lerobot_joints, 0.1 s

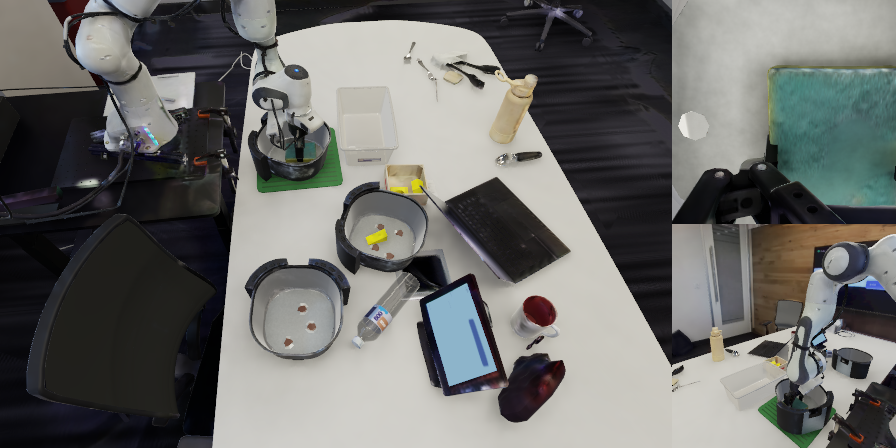R joints 2 48 0 -132 9 177 -2, 449 8 26, -5 1 -100, 10 99 1, 71. Camera 443 -1034 1120, 7 55 -83, 99 -13 0
{"j1.pos": 1.6, "j2.pos": 47.7, "j3.pos": 0.3, "j4.pos": -132.2, "j5.pos": 8.7, "j6.pos": 177.3, "j7.pos": -1.8, "grip.pos": 80}

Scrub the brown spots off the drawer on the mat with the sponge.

{"j1.pos": 3.0, "j2.pos": 51.1, "j3.pos": -1.4, "j4.pos": -125.8, "j5.pos": 8.1, "j6.pos": 174.4, "j7.pos": -1.5, "grip.pos": 35}
